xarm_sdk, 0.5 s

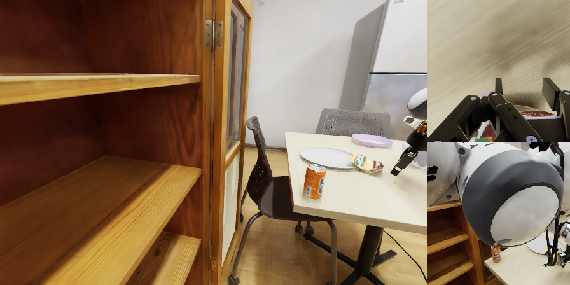R 560 -507 30, 28 13 -95, -41 91 1, 51. Camera 94 407 385, 90 -31 -31, -32 -95 0
arm.set_servo_cartesian([560.4, -506.8, 30.4, 179.6, 17.7, -156.2])
arm.set_gripper_position(497)

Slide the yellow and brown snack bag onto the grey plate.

arm.set_servo_cartesian([602.9, -487.1, 34.8, 179.6, 20.0, -155.2])
